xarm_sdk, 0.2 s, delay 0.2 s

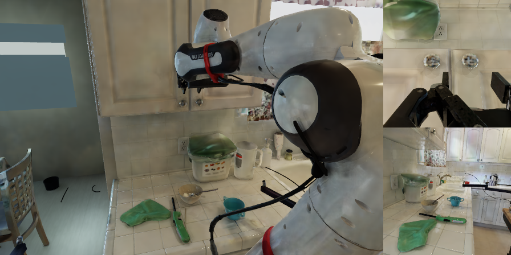R 606 47 589, 71 3 -70, -4 100 0, 59. Camera -268 257 730, 92 -22 -31, -24 -97 0
arm.set_servo_cartesian([606.4, 46.8, 588.7, 179.7, 45.3, -178.0])
arm.set_gripper_position(563)

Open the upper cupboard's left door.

arm.set_servo_cartesian([664.9, 60.1, 534.0, 159.9, 43.2, -192.2])
arm.set_gripper_position(559)
